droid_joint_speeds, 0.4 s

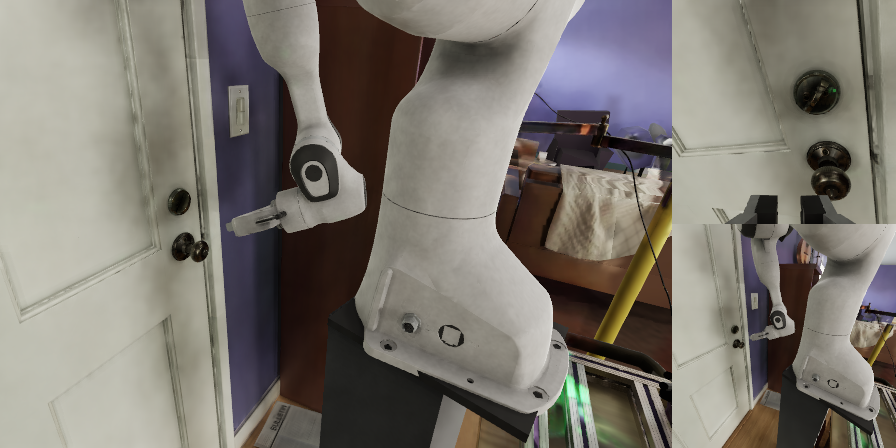R joints -9 57 -19 -126 123 96 -112, 470 -105 -86, 76 55 -34, 48 -83 -26, 12. Camera -134 344 267, 55 -73 -42, -78 -62 7

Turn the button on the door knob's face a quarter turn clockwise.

[-0.40, 0.77, 0.33, 0.58, 0.44, -0.56, -0.72, 0.84]
